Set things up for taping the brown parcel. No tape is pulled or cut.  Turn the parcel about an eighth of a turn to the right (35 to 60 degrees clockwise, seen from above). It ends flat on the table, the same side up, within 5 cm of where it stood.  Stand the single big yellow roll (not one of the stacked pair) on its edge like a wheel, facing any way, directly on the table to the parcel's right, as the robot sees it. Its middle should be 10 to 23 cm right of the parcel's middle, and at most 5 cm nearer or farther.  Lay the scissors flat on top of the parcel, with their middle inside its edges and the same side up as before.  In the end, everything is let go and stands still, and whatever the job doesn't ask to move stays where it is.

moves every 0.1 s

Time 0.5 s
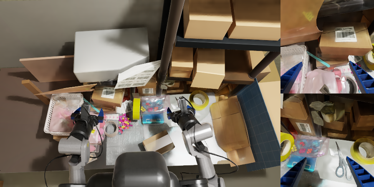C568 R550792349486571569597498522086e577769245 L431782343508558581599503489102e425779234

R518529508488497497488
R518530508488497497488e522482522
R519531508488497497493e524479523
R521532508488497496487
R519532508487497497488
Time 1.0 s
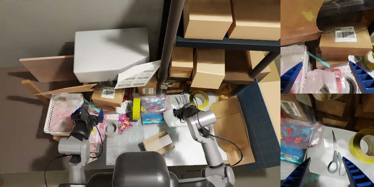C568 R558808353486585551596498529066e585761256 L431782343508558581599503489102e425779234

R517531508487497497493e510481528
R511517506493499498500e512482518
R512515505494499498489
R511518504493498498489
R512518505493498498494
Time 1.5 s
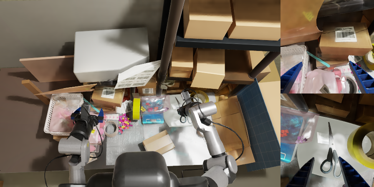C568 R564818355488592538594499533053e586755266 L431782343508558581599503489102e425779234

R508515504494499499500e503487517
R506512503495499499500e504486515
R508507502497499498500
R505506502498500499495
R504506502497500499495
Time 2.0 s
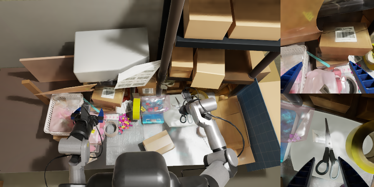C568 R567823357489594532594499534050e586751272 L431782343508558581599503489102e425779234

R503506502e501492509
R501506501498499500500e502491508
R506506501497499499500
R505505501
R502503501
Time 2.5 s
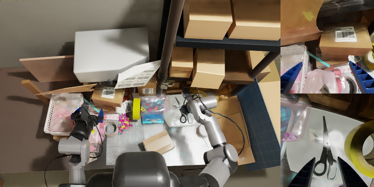C568 R569825358490595528594500535048e586748275 L431782343508558581599503489102e425779234

R500503500
hold
hold
hold
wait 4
R499509500502500501494
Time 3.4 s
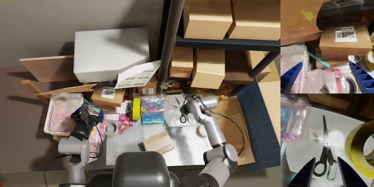C568 R568826358489595529594500535047e586749275 L431782343508558581599503489102e425779234

R500519501505500502494
R502524497504500501500
R503521497503500501500
R501516499503500501500
R501513498502501501500
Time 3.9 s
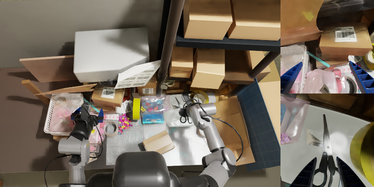C568 R568835358486592535593500536043e585753271 L431782343508558581599503489102e425779234

R501509498
R502507499
R502507500
R502507500
R501507500
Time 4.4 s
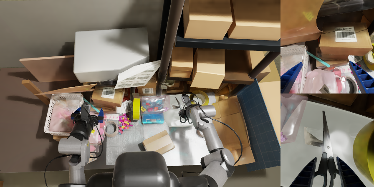C568 R568839358486592536594501535043e584754271 L431782343508558581599503489102e425779234

R501506500
R501505500
R501502500501500500460
R501501499501500500460
R501501498500500500470
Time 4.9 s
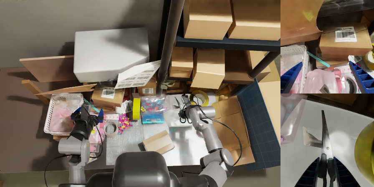C568 R568840358486592537593500536030e583755271 L431782343508558581599503489102e425779234

R501501499500500499470
R501501499500500499470
R501501499
hold
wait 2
R501489499
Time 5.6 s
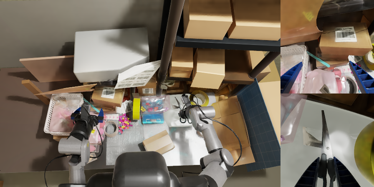C568 R568840358486592537593500536030e584754270 L431782343508558581599503489102e425779234

R500478498
R497461497501494500490
R492450493501487500490
R489447488501484500490
R485449484501483500490
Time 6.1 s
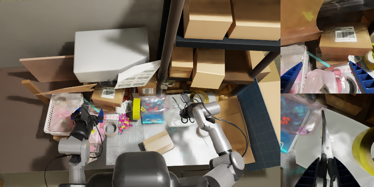C568 R564820352480592532586501551030e592749267 L431782343508558581599503489102e425779234

R482465480501484500490
R480479478502486500490
R480488475501487500490
R480493474501488500490e514487490
R479497474500489500490e514486491
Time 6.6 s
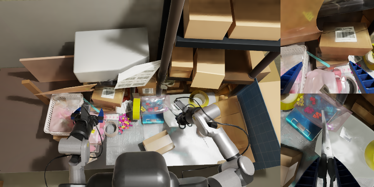C568 R554812339472592528571501570030e599744261 L431782343508558581599503489102e425779234

R478501471500488499490
R485499483500493499490
R486499482500493500490
R482499478501491500490
R476501472501489500490e507492493
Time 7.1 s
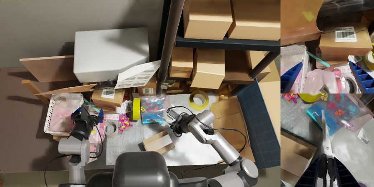C568 R545813327468592523559500580030e602742257 L431782343508558581599503489102e425779234

R485500483501492500490e506490498
R487499482500492500490
R481499478500491500490
R476500472500489500490
R485500482500493500490
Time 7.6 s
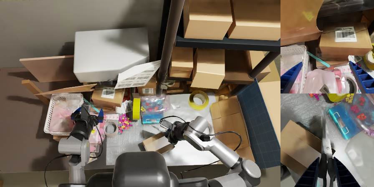C568 R536814315466592518547500589030e603741256 L431782343508558581599503489102e425779234

R487500485500493500490
R486500484501493500490
R484500483501493500490e502496501
R487499486500494500490e502495503
R491498491501495500490
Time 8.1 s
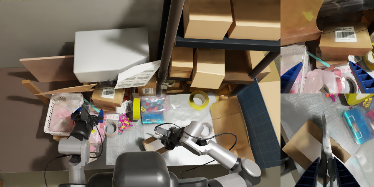C568 R530814307464592514537500593030e604740256 L431782343508558581599503489102e425779234

R494498495501497500490
R495499495500498500490
R495499495500498500490
R494499496501497501490
R494499496e502495503
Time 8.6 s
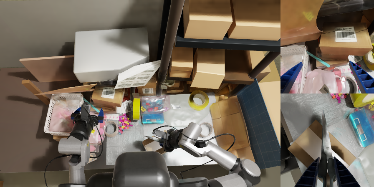C568 R528814304463592513533500594030e604741255 L431782343508558581599503489102e425779234

R495499496500498500490e502495504
R497498497
R497498499501498500490
R498499500
hold
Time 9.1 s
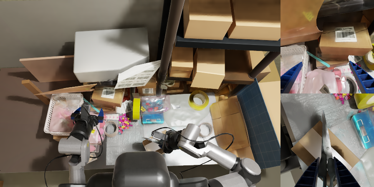C568 R527814303463592512531500595030e604740256 L431782343508558581599503489102e425779234

hold
R499499501
R499499501
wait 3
R498505500
R497510500
R497512499
R499509499
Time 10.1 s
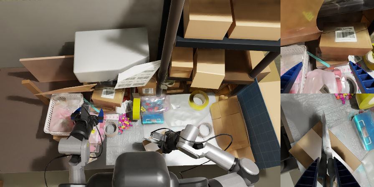C568 R526817303463592512530499595030e603742256 L431782343508558581599503489102e425779234

R499507499
R499507499
R498508499
R498508499
R498507499
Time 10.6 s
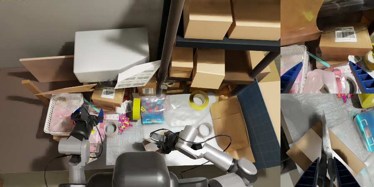C568 R525820303463592512530499595030e602744256 L431782343508558581599503489102e425779234

R499505499
R500503499499501500519
R500502499499501500519
R500502500500501500516
hold
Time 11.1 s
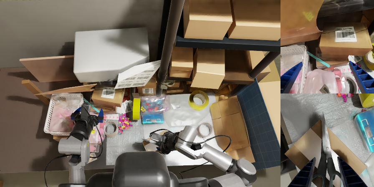C568 R525821303463592513531499595047e602744255 L431782343508558581599503489102e425779234

hold
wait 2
R500492500500504501500
R500483500501507501500
R497473508503512501500
R492467514504516502500
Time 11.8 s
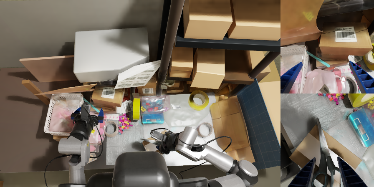C568 R524814304464591519545499589047e602744255 L431782343508558581599503489102e425779234

R485470521505517503508
R480475525506517504508
R477485528505516504508
R476493529504516503500e479513525
R482498521503511502500e487502523
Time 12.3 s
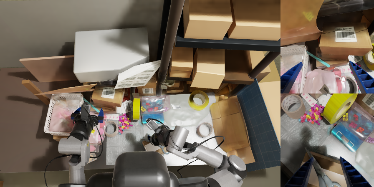C568 R514806317468587536571497571058e593751261 L431782343508558581599503489102e425779234

R483499521503509501505
R481500526503513502505
R482499521503510502500
R483500520503511502505e482503520
R481500526503515503500e477502524
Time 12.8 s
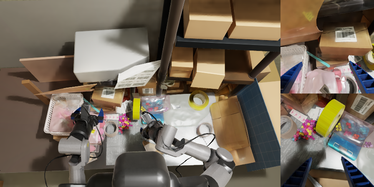C568 R506807328474584547585497553065e583755270 L431782343508558581599503489102e425779234

R484499522503510501500
R483499521502510501500
R482500525503513502500
R482499521503511502500
R487500516502509502508e479502511
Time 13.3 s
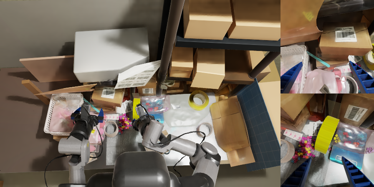C568 R498807338482581555594498534068e569759276 L431782343508558581599503489102e425779234

R489500515502508502508e481501510
R490499515502507501500
R491499511501506501500
R493499509501504500500
R496499506501503500500
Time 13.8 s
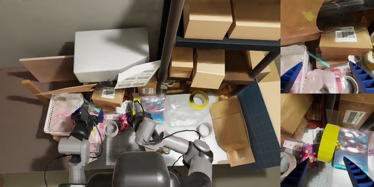C568 R493807344486580559597499524074e562760279 L431782343508558581599503489102e425779234

R497499506
R497500506501503500500
R496499506501503500500e489504499
R495499505500503501500
R497500506500503501500
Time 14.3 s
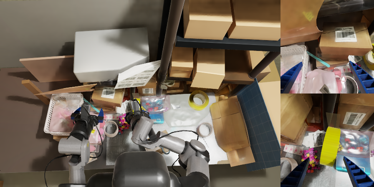C568 R491807346488579560598500519074e557761279 L431782343508558581599503489102e425779234

R499500505
R499498503
R500498501
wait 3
R501504505501504500500
R502508509500508500500
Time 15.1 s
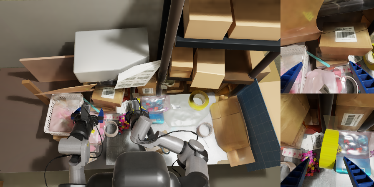C568 R491808348491579561599500514074e555761279 L431782343508558581599503489102e425779234

R501516511499511500500
R501516514500512500500
R500513510500508500500
R500510508500505500500
R501510508500505500500
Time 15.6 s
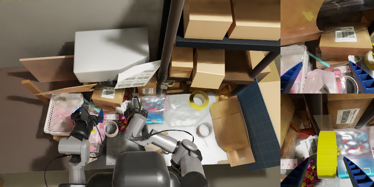C568 R492814354501579562600500498074e548761279 L431782343508558581599503489102e425779234

R501509508500504500500
R500506505
R500504504
R499504504
R500505505
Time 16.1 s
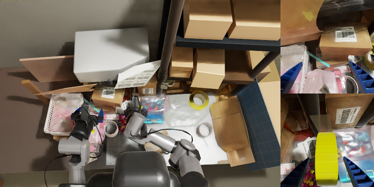C568 R492817356502579561600500496074e546761280 L431782343508558581599503489102e425779234

R500505505
R500505504
R499503503
R500501502500500500460
R499500501500500500460
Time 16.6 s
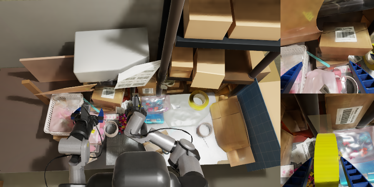C568 R492819357502579561600500496051e545761280 L431782343508558581599503489102e425779234

R499500501500500500460
R499500501500500500460
R499500500500500500460
R499500500500500500460
R500500500500500500460
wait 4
R499489498500496500490
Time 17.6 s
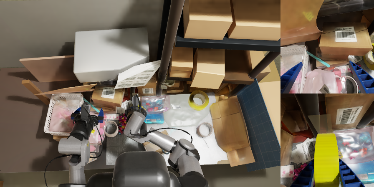C568 R492819357502579561600500497041e546761280 L431782343508558581599503489102e425779234

R499479495500493500490
R504467494501490500490
R507462491501488500490
R513454488502486500490
R517449486501484500490
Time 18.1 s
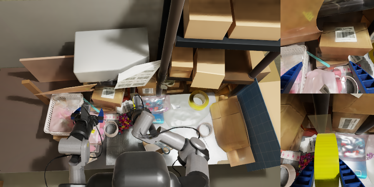C568 R494802350488580559598501518041e559757282 L431782343508558581599503489102e425779234

R526453482500486500490
R535456483501488498490e554463504
R534475480499494499490
R534488484498500498490
R533496482496502498490
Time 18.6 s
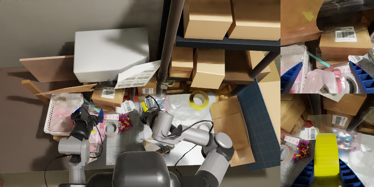C568 R510789340483583553595501530041e582742284 L431782343508558581599503489102e425779234

R521496491
R521497491498501499490
R526499484496501500490
R534499482496502499490
R521498490
